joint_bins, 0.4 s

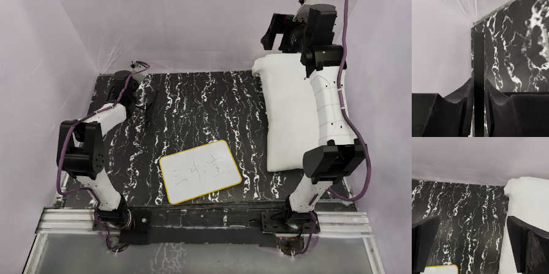R joints 2 99 117 -37 -14 9, 486 -238 419, 91 28 -30, 22 -95 -21, 90. L joints -4 102 66 13 -24 38, 506 355 182, 87 35 -34, 1 -72 -69, 12. Camera -187 -30 926, 51 3 -86, 1 -100 -3

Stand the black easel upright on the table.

128 128 128 128 128 128 255 145 109 89 149 170 83 0
